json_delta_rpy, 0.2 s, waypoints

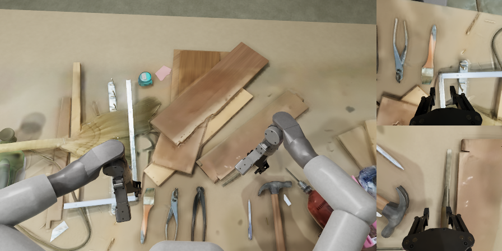R 480 -212 61, -14 14 -98, 70 71 1, 36. L 320 226 144, -14 -3 -99, -22 98 0, 31. Camera 67 12 1170, 46 3 -89, 7 -100 0

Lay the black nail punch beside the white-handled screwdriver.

{"right": {"position": {"x": 17.2, "y": -2.9, "z": 1.6}, "rotation": {"roll": 0.0, "pitch": 0.4, "yaw": -2.1}, "grip": 0.50}, "left": {"position": {"x": -0.3, "y": -0.4, "z": -0.2}, "rotation": {"roll": 0.1, "pitch": -0.6, "yaw": -0.4}, "grip": 0.44}}
